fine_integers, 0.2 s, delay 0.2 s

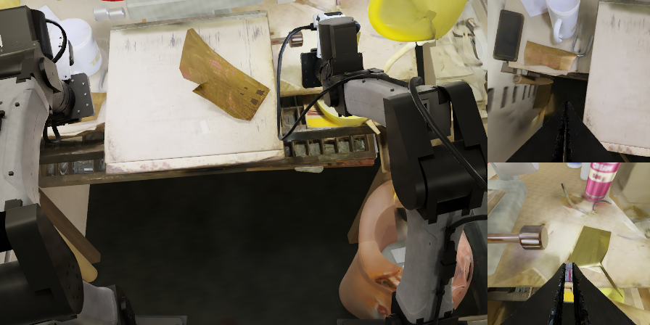R 530 -114 66, 78 9 -63, 12 -99 2, 12. L 339 316 170, 42 10 -90, 23 -97 0, 3. Camera -114 7 854, 46 3 -89, 2 -100 -2
52976,-11360,6561,-27913,-1817,-13410,1207,33919,31621,16994,-29922,-3437,-6818,300

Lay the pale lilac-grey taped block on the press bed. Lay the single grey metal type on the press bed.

48465,-9919,9858,-27926,-1858,-13614,0,31033,26865,16253,-30210,-3143,-6292,0
